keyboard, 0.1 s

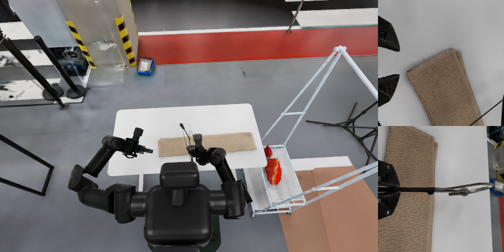R 3 1273 585, -30 74 60, 95 18 25, 5. L -284 1282 560, 31 90 29, 92 -21 -35, 38. Camera 1411, 0 86 51, 100 0 0

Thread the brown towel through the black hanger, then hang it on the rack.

R> a5 f1 s3 q1 j1 x5 L> x1
